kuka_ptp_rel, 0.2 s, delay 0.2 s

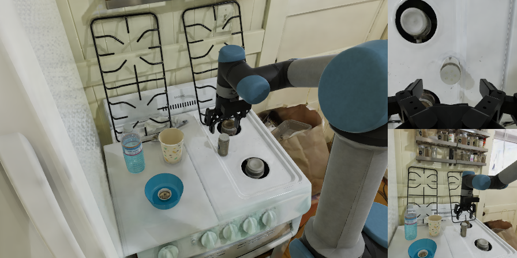R joints -190 -80 112 -122 -90 183, 522 49 130, -1 1 -100, 22 98 1, 85. Camera -51 533 815, 62 -39 -68, -53 -85 0

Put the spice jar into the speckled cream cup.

PTP_REL {A1 -0.01, A2 0.63, A3 0.83, A4 -1.46, A5 -0.01, A6 -0.01}
GRIP(84.9)
